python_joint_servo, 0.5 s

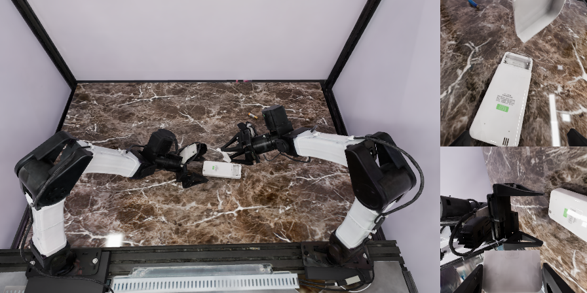R joints 32 104 58 -3 -57 56, 295 -84 131, -6 91 -41, -14 -41 -90, 54. L joints -44 118 58 20 36 17, 282 0 46, 5 -86 -52, -98 -14 15, 90. Camera -114 -30 838, 52 -3 -85, -3 -100 2
right.servo_j([0.556, 1.809, 1.010, -0.045, -0.988, 0.982])
right.gripper.move(0.054)
left.servo_j([-0.760, 2.063, 1.009, 0.348, 0.627, 0.294])
left.gripper.move(0.090)

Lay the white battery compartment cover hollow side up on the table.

right.servo_j([0.556, 1.845, 0.994, 0.195, -1.092, 1.361])
right.gripper.move(0.040)
left.servo_j([-0.811, 1.984, 0.883, 0.692, 0.511, 0.021])
left.gripper.move(0.089)
